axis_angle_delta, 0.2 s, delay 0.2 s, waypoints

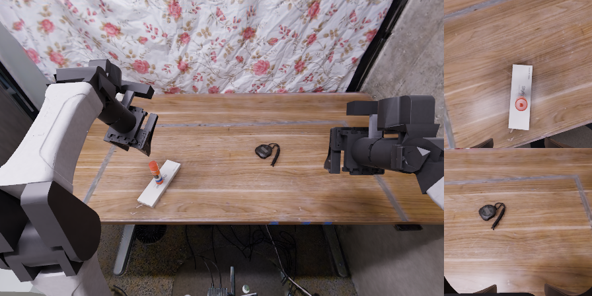R 335 -252 227, 72 0 -69, -2 -100 -2, 62. L 414 281 212, 41 -11 -91, -30 -95 -2, 66. Camera 14 40 643, 69 0 -73, -1 -100 -1

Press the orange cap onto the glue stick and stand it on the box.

right position: 0.0 0.1 0.1; rotation: 0.99 -0.09 0.10 0.4; gripper: 6.2
left position: 0.0 -0.2 0.1; rotation: -0.91 -0.01 -0.41 0.9; gripper: 6.6
